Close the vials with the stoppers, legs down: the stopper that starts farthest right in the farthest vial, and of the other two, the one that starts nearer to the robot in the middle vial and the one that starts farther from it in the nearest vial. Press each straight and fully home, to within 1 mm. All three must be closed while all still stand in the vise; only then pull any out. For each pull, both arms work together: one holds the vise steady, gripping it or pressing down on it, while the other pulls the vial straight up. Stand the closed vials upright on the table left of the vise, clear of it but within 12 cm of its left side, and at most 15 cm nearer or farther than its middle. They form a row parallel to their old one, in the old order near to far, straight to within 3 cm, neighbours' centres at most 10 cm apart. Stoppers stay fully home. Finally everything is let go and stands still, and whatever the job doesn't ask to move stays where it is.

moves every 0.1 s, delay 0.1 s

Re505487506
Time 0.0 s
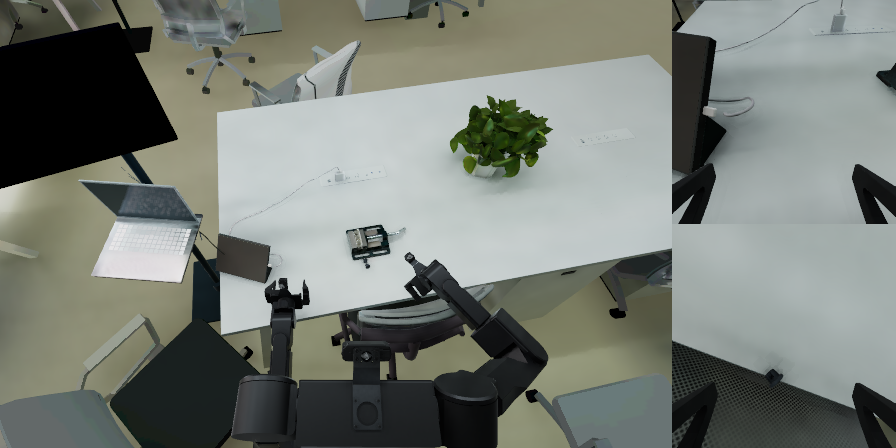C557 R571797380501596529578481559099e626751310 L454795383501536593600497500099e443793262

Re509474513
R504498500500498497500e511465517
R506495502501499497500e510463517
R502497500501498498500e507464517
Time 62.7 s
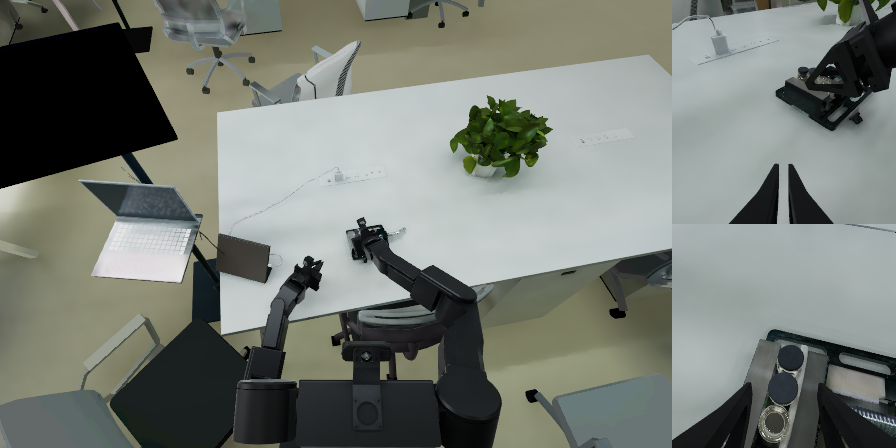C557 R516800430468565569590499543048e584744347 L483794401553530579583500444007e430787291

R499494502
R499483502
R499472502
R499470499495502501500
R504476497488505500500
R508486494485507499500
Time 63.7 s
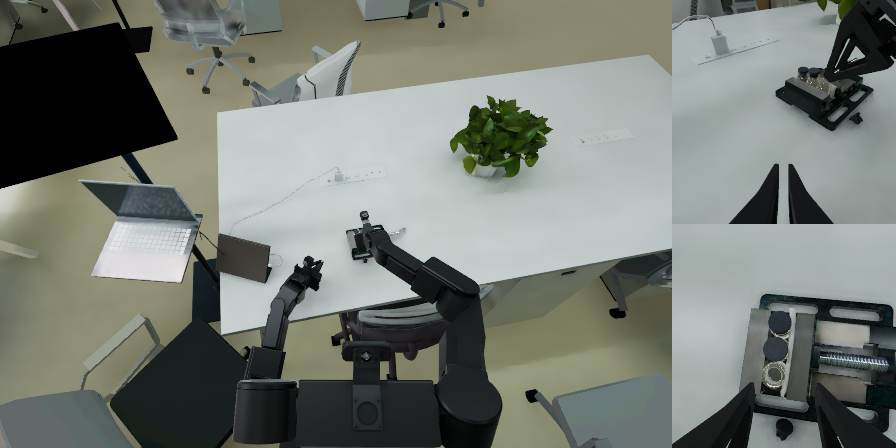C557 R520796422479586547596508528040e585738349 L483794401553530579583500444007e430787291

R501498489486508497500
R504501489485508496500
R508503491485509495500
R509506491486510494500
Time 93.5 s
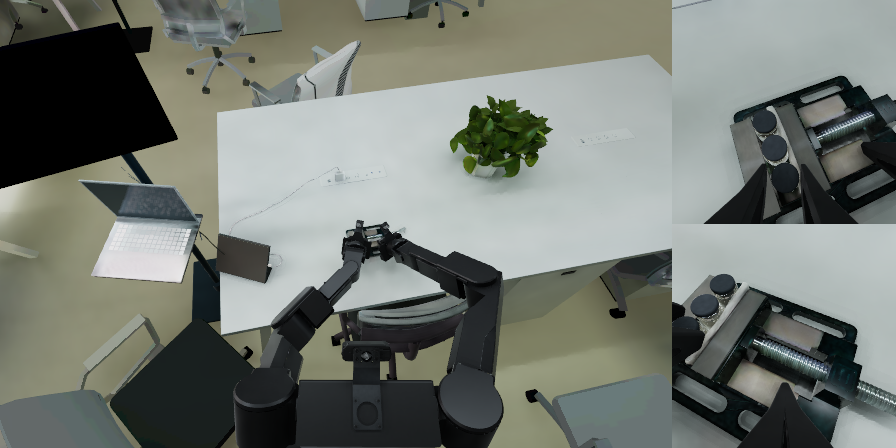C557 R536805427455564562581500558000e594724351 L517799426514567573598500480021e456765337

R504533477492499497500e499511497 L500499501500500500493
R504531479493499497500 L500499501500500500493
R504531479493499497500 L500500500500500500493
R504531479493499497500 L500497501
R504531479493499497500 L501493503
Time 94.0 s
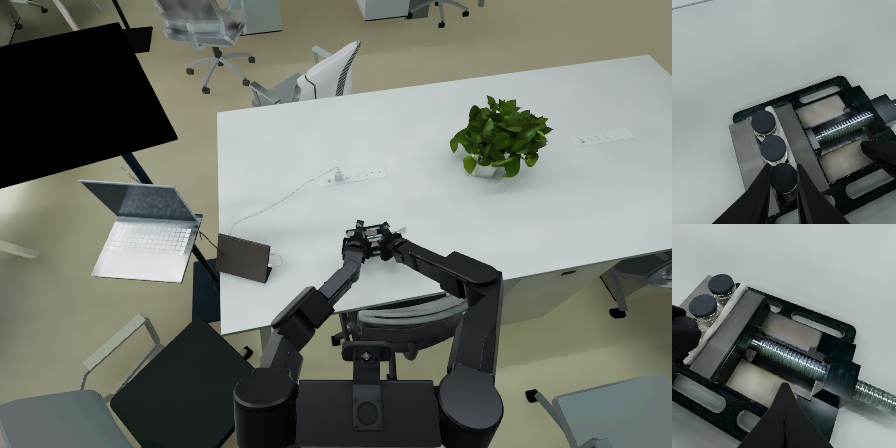C557 R536805427455564562581500558000e594724351 L517799426514566573598500480018e457765337

R504531479493499496500 L502489505
R505531479494500496500 L502485507
R504531479493499497500 L502480507
R503531478493499497500 L503476507
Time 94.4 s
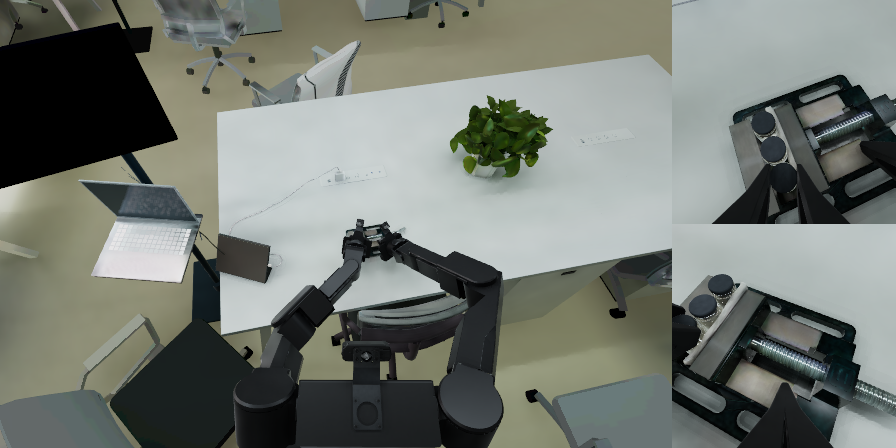C557 R536805427455564562581500558000e594724351 L517798426514569572598501480018e457764338

R504531479493499496500 L502472505503500499490
R503530478493499497500 L501470502504501499490
R504530478493499497500 L501475503504501499504
R503531478493499497500 L497483505504500500500
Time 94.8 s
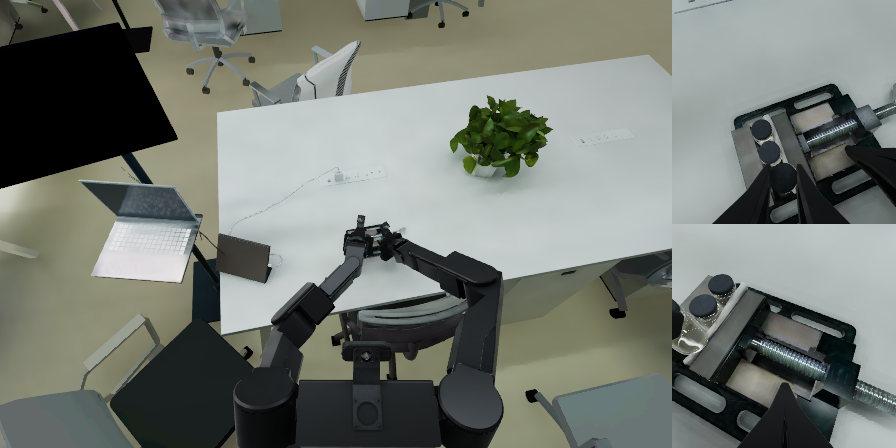C557 R536805427455564562581501558000e594724351 L519792426515569571598498481018e457763339

R504531478493499497500 L493491505503500501490
R504531478493499497500 L493493504
R504531479493499496500 L493493505502499501504
R504531479493499496500 L492494504
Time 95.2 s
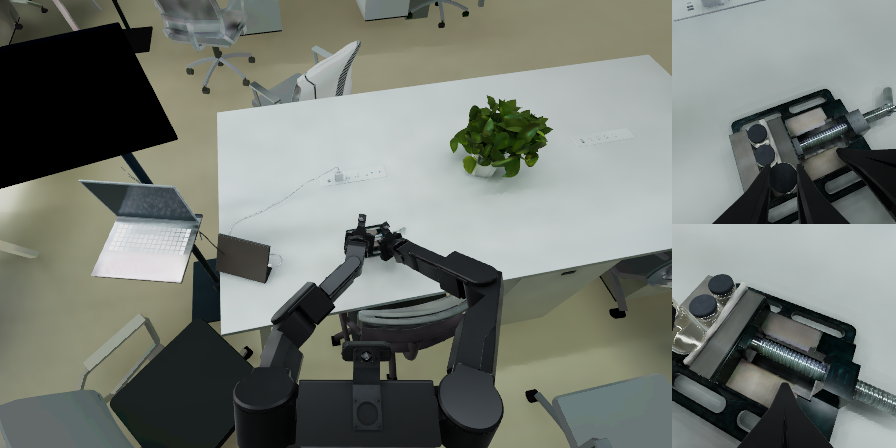C557 R536805427455564562581501558000e594724351 L519791426516568572598498480018e457762340

R504531479493499497500 L493494504502500501490
R504531479493499497500 L495496503
R504531479494500496500 L498498502501500501504
R504531479494500496500
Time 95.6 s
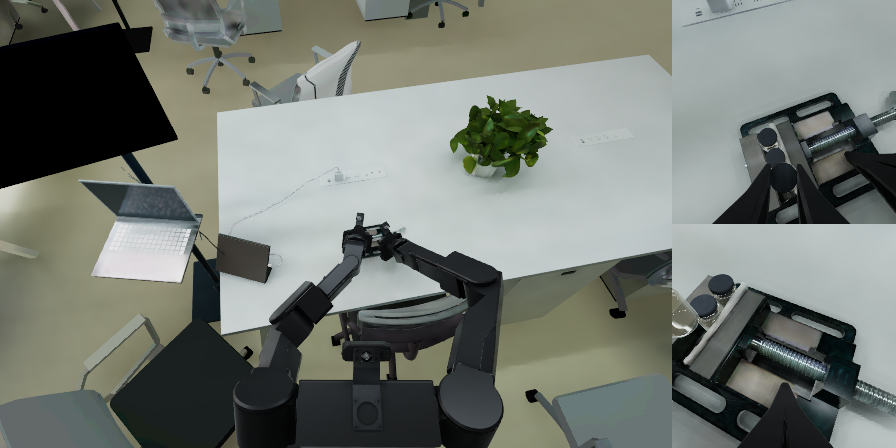C557 R536805427455564562581501558000e594724351 L517789427515567573598499481018e455762340

R503531478493499497500 L501499500500500500490
R503530478493499497500
R504531479493499497500 L502500500500500500504
R504530478493499497500 L502500499
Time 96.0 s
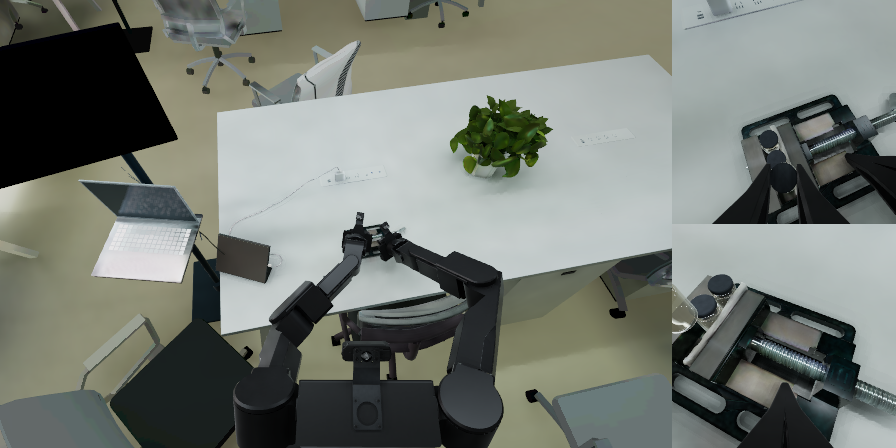C557 R536805427455564563581500558000e594724351 L517789427515567573598500481018e455762340

R505531479493499497500 L502500499500500500490
R504531478493499497500 L502500499
R504531479493499496500 L501500500500500500504
R504531479493499496500 L493500487500505500500
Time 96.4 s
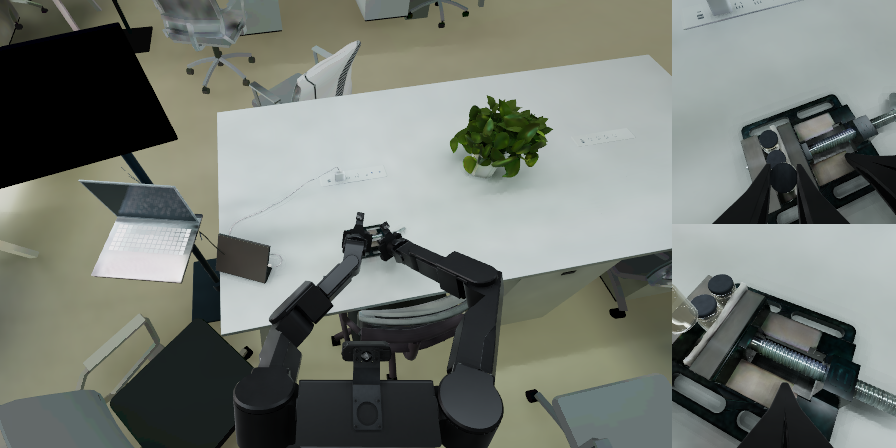C557 R536805427455564563581500558000e594724351 L517789427515567573598500481018e454762340

R504530479493499497500 L485500474499509500490
R504531479493499497500 L477502470499509500490
R504531479493499496500 L475509467498508500504
R504531479493499496500 L481505464499510499500
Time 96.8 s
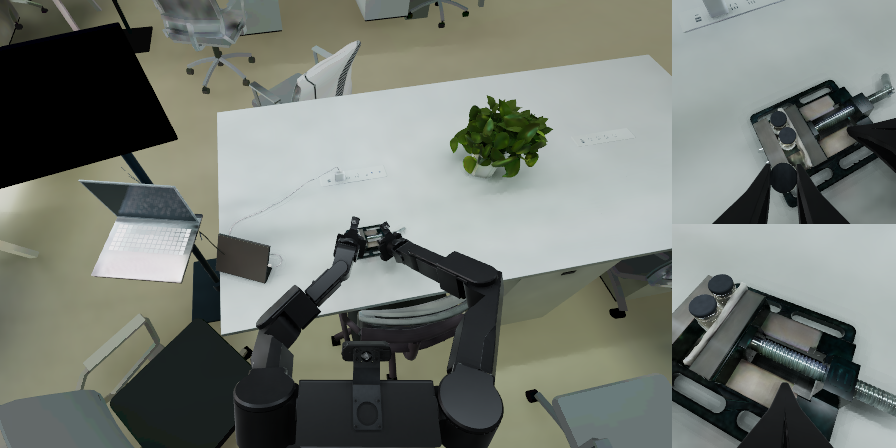C557 R536805427455564563581500558000e594724351 L512787420521567571596501471018e444764336

R504531479493499497500 L483502466499510499490
R504531479493499497500 L480509466499509499490
R505530479493499496500 L481513466499510499504
R504531479493499496500 L481517468498509500500
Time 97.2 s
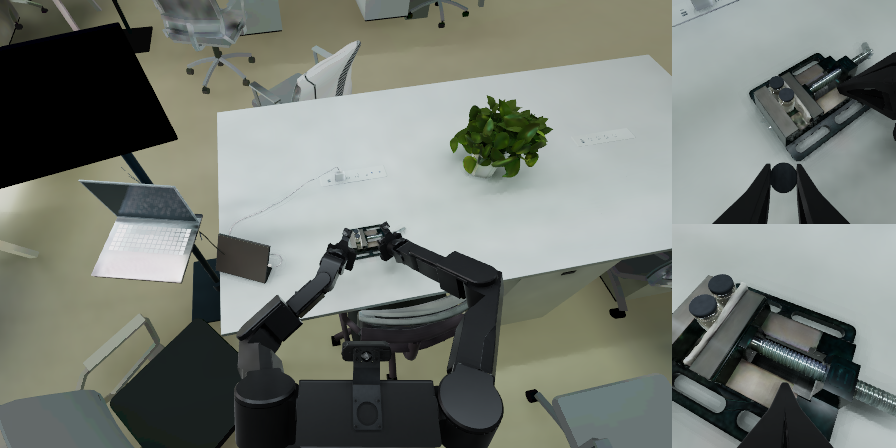C557 R536805427455564562581501558000e594724351 L506788408532566568590501457018e431766329

R504531479493499496500 L485523481499507500490
R504530479494499496500 L494526491499506499490
R504530479493499497500 L495531493497504500504
R504531478493499497500 L491533495496503501500
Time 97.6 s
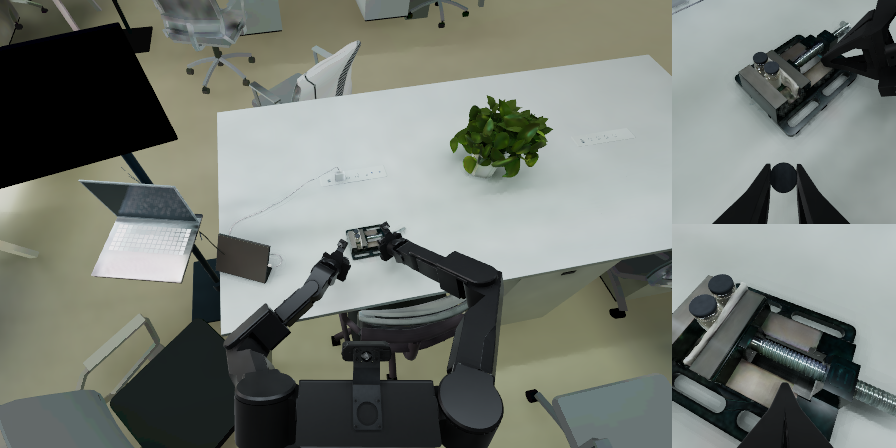C557 R536805427455564562581501558000e594724351 L504792402541564565584501446018e423767323

R505531479493499496500 L489531495497502501490
R504531479493499496500 L490524496497500501490e498506491
R504530479494499496500 L491522495496499501504
R504531479493499496500 L493519497497498501500
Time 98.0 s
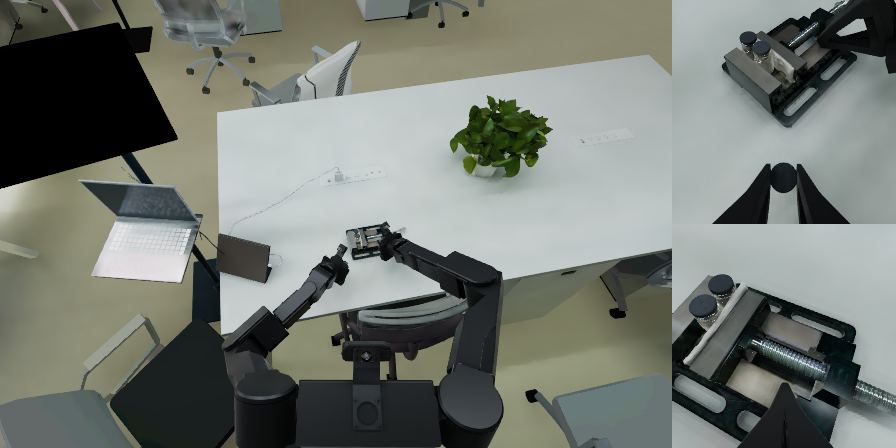C557 R536805427455564562581501558000e594724351 L503799401544565562582500442018e422768322

R503531478493499497500 L495516499498498501490
R504531478493499497500 L496517498
R504531478493499497500 L497515496498499500504
R504531479493499496500 L498516495
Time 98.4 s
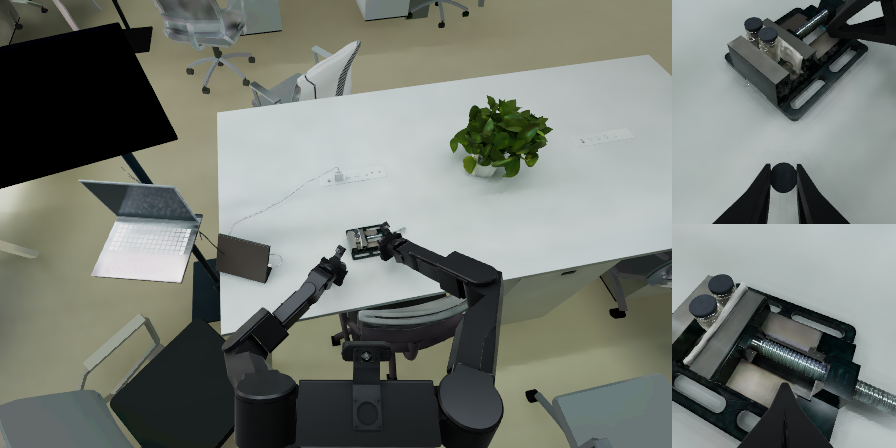C557 R536805427455564562581501558000e594724351 L501802402542565563582501443018e422769321

R504531479493499496500 L499516495497499500490
R504531478493499497500 L498514496497499500490
R504531479493499496500 L499512496497499500504
R504531479493499496500 L500510496
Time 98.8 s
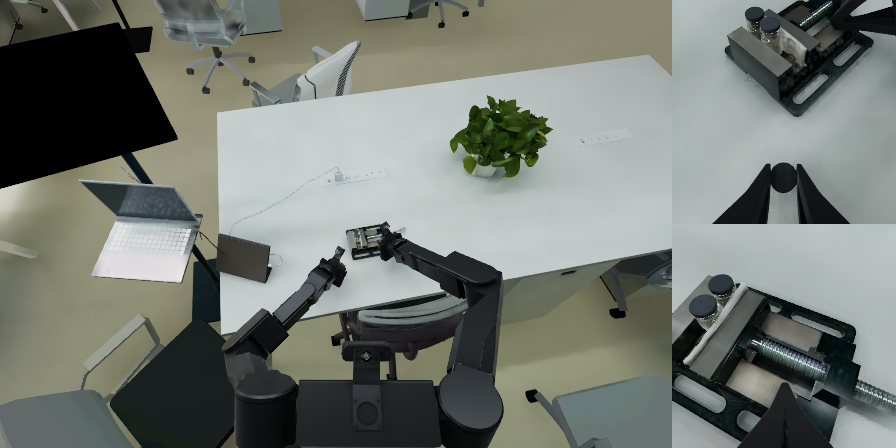C557 R536805427455564562581501558000e594724351 L501803402542566563583501444018e422769321

R504530479493499497500 L501509496498500499490
R504531479493499496500 L501509495
R504531479493499496500 L500509496498499500504
R504530479493499497500 L500508496
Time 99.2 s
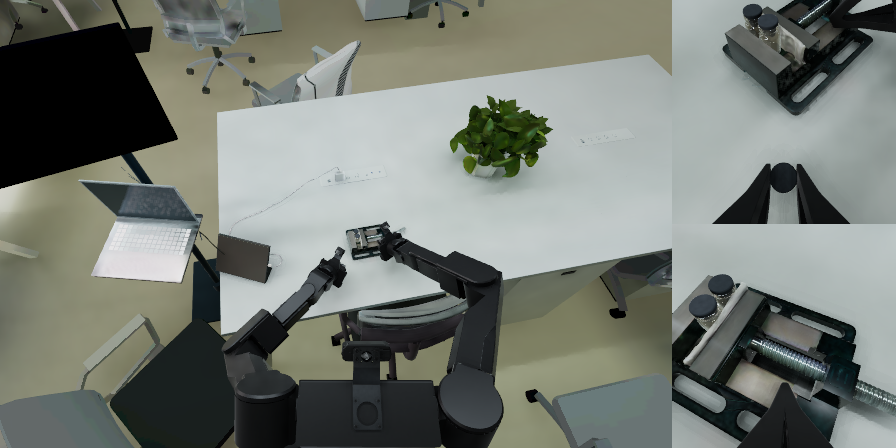C557 R536805427455564562581501558000e594724351 L501804401542566562582501443018e422769321

R504531479493499496500 L502503498499500499490
R504531479493499496500 L502501499
R504530479493499496500 L500501499500500500504
R504530479493499496500
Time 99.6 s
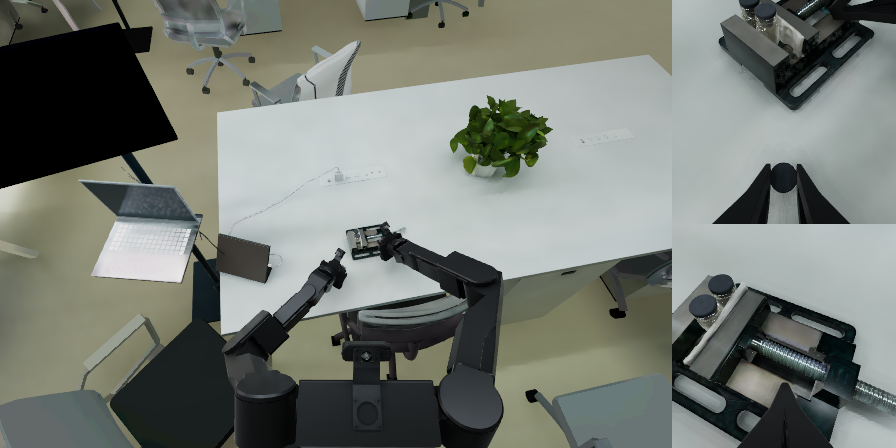C557 R536805427455564562581501558000e594724351 L501806401542567562583500444018e422770320

R504531478493499497500 L500501499499500500490
R504530478493499497500
R504531479493499496500 L500501500500500500528
R504531479493499496500 L499501500500500500528
